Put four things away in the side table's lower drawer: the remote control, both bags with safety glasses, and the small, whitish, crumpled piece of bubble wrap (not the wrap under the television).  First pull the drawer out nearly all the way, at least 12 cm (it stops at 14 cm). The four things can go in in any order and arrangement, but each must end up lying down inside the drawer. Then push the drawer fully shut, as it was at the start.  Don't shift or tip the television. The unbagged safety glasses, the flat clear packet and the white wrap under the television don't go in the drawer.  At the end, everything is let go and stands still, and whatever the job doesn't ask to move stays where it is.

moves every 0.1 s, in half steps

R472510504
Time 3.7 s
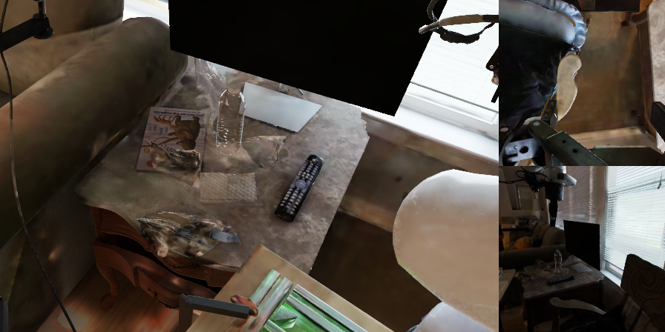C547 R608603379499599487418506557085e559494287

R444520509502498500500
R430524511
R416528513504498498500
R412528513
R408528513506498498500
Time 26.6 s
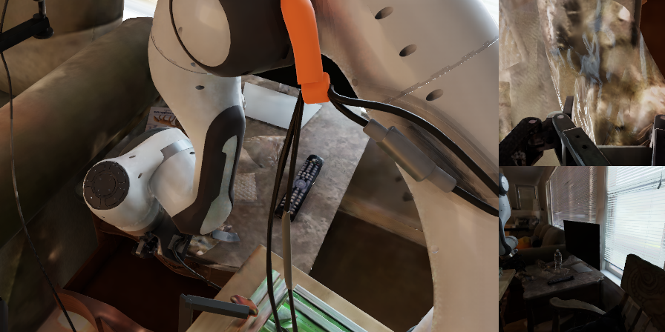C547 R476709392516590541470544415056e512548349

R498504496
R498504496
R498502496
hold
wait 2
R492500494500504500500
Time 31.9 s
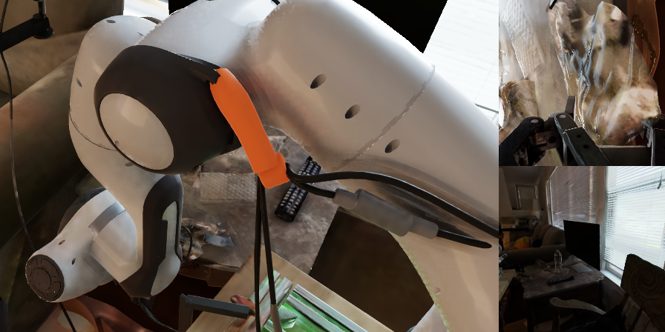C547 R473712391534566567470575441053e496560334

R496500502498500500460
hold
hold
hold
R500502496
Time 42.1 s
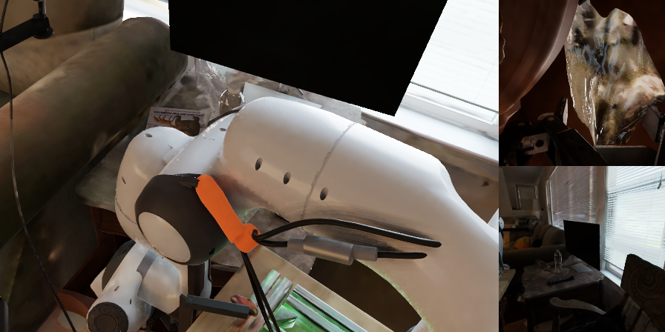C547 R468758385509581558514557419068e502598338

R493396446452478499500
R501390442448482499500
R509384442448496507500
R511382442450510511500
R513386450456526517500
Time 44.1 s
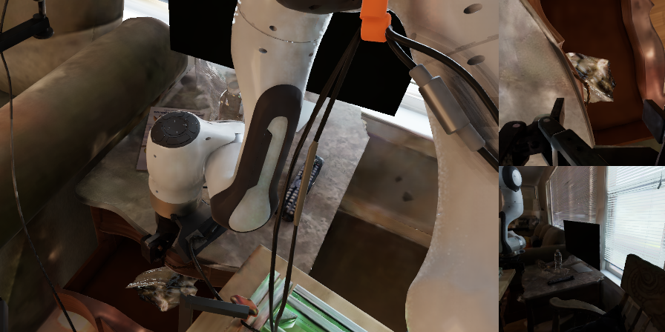C547 R484704378499600505429502430073e532541360

R557454541498562506500
R561456545500562506500
R567460549504562506500
R571462553506562504500
R575466557508562504500
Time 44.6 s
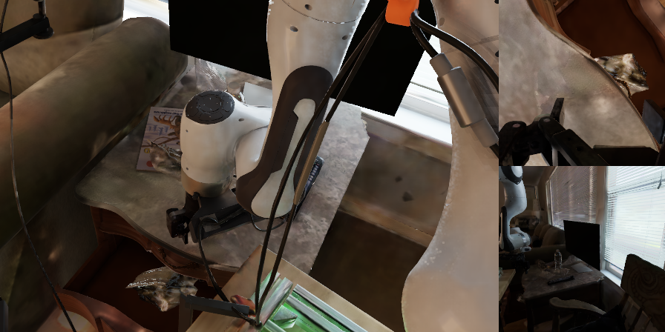C547 R498698385501600505409503459073e538534359

R575468559510560504500
R551476547510544504500
R551480547512544504500
R553482549514546502500
R539484543512536502500
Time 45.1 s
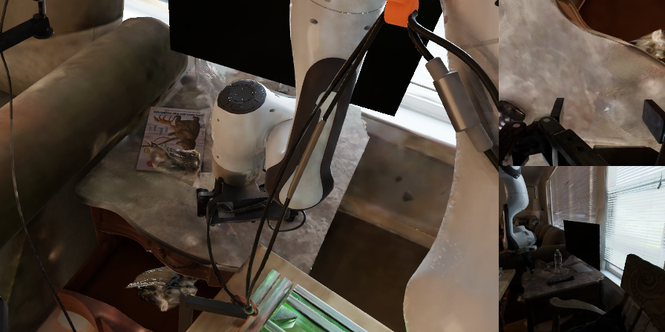C547 R511695391504600509401505486073e539531357

R545484549514538502500
R553484555516540504500
R547486551516534504500
R553488553518536504500
R557492557518538502500
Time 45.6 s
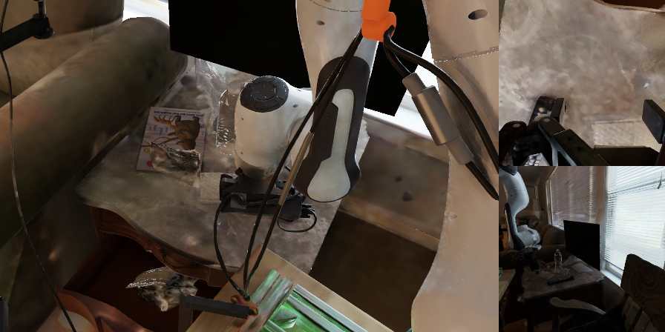C547 R523693398507599515401506509073e535530354

R547498551516532502500
R547504551516532504500e410550477
R543508551516530504500
R543510551516528504500
R533510548514522502500
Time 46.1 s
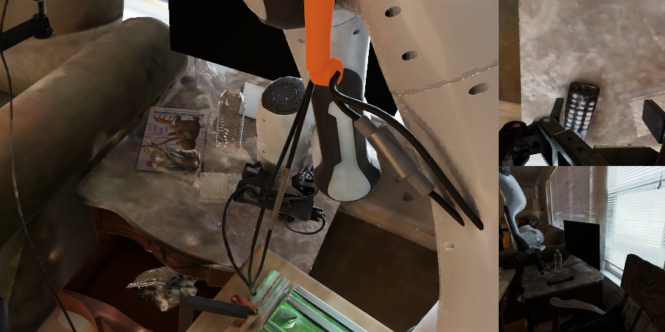C547 R533693403511597521404505529073e524534351

R527508546514520504500
R521504544512516504500e452548491
R515500542512514504500
R511500542512512504500
R505500542512508504500
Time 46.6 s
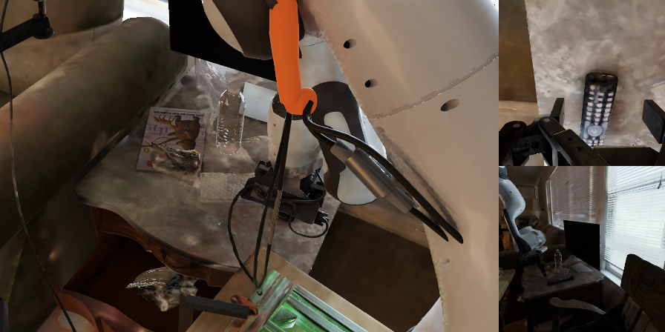C547 R540694406514596523408504539073e518540349

R503500542512508504500e478528498
R503500542510508504500e484524500
R500500536508504504500
R494498532508502504500
R492496532508502504500
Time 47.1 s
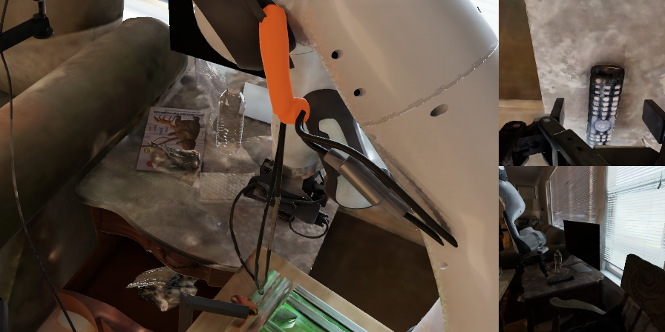C547 R542694408515596525410503543073e516542349

R488496530508500504500e492512500
R486494530506500504500e492510498
R484494526506498504500
R486496522504496504500
R492498520e496508500
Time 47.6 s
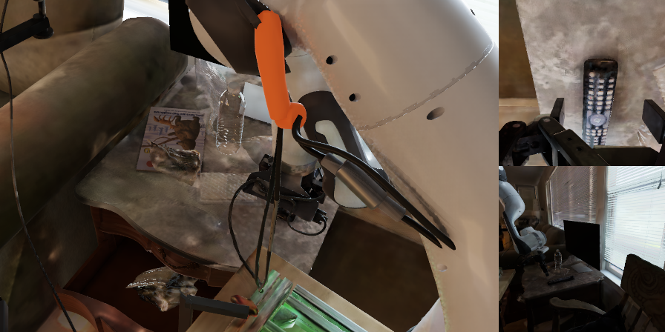C547 R541693410514595527410500544073e515543349

R496502512
R500502508
hold
hold
hold
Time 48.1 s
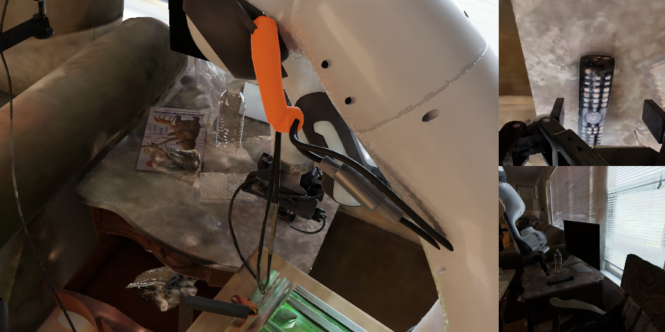C547 R540694412513595528410500543073e515544349

hold
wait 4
R496500498
R496500498
R500526506
R506554512
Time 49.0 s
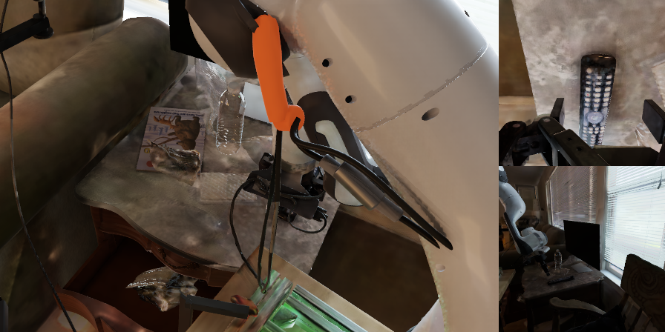C547 R541694412513595528410500543073e515545350

R508572518
R512584522
R510584524
R508580524e504572530
R506566522e508558526
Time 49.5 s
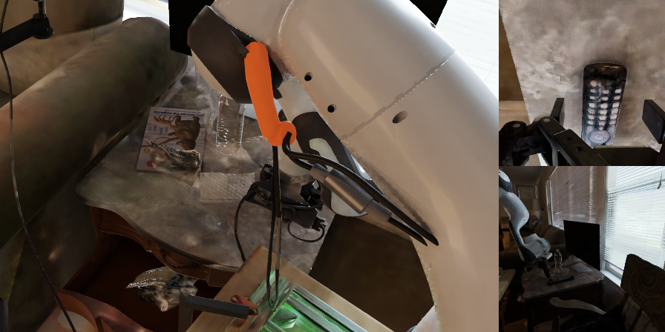C547 R543706415513595527410500543073e515555354

R504554518
R506544516
R506538516
R504528514
R504522510
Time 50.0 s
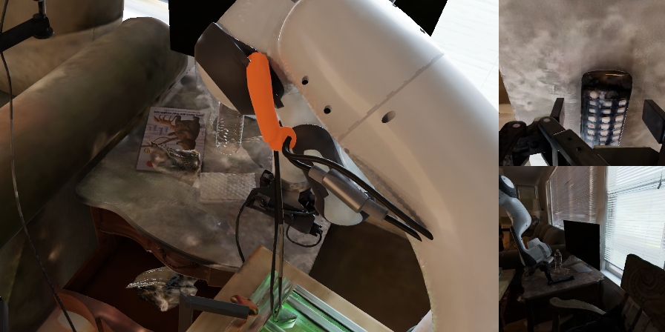C547 R543712417513595527410500543073e516561357

R504514506
R502510504
R502510502
R502508502
R502508500500500498460
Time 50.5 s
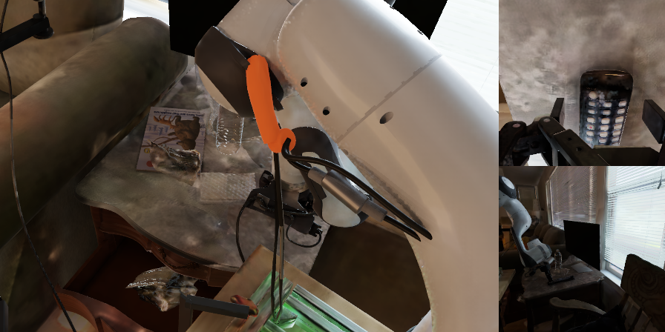C547 R543713417513595528410500543072e516562357

R502506500500500498460
R502504500500502498460
R504500502500502498460
R504500502500502498460
R504498502500500498460
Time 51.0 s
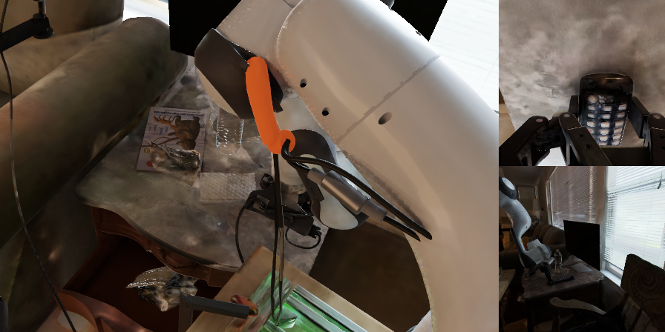C547 R543714417513595528410500543047e516563357

R504498502500500498460
R502498500500500498460
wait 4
R500470498
R498442496
R484416488
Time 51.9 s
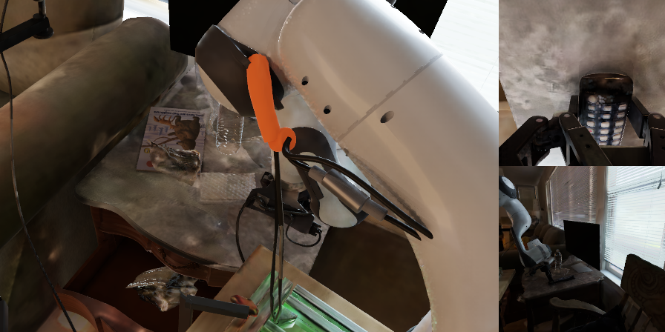C547 R544712418514595528410500544047e516560357

R474396478
R449390457
R429394439
R419412427
R417430421
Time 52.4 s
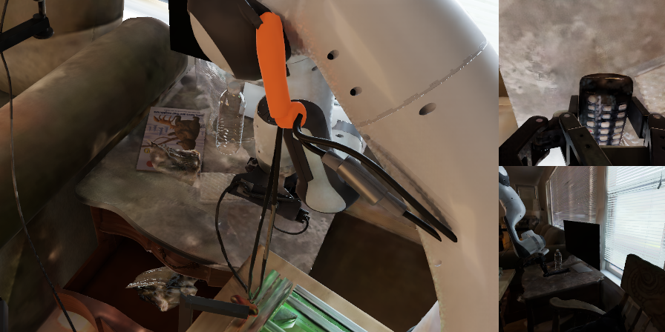C547 R533698413514595529409501542047e515545350

R425446425
R429454429
R433458437500506502490
R439462445500508504490
R451466455500508504490
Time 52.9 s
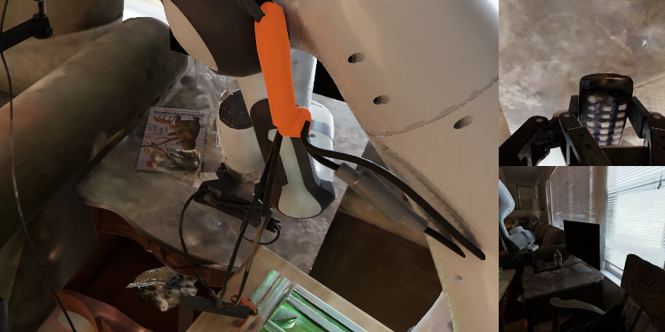C547 R519693403514595528409502541047e511537340

R461470463500508504490
R470472466500506504490
R474474470500506504490
R476476472500506504490
R478478474500506502490e498474470
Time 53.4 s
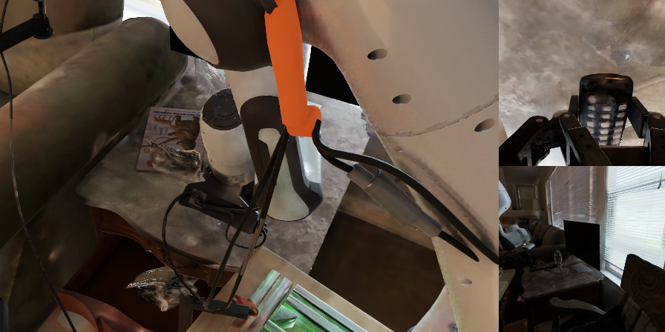C547 R514690400514595528409501541047e511533337

R480480476502508502490e496476470
R482480476
R482480476
R488480482
R492480486500504504490
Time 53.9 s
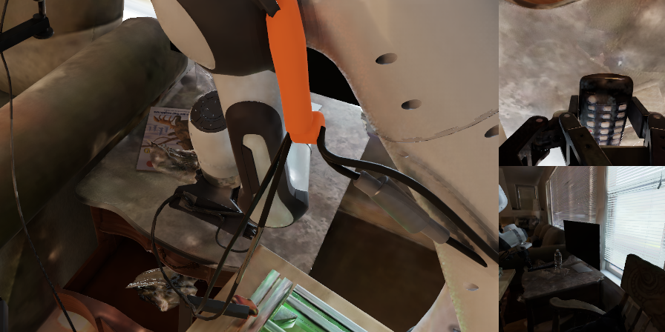C547 R510690397515595528409502542047e510532334

R496482488500506504490
R496484488500506504490
R496486488500504504490
R496486488500504504490
R498488490
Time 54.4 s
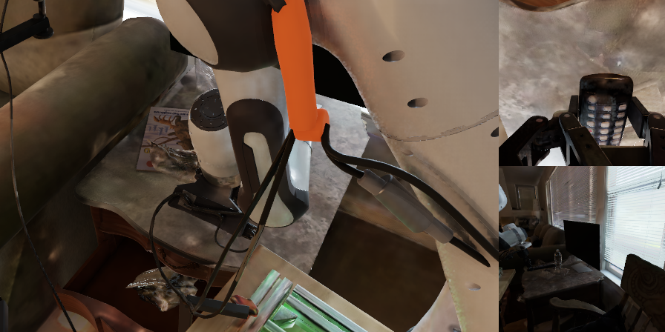C547 R510689397514595528410501543047e510531333

R498490492
R498494496
hold
hold
R502502504
